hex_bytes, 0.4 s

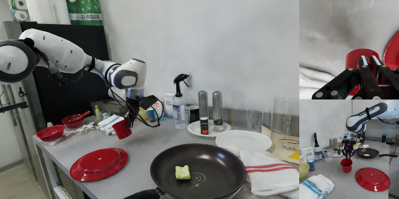R -143 334 874, -27 95 15, -43 2 -90, 10. Camera 441, -3 23 97, 99 12 0

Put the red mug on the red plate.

759A0E740809B9F867FE9
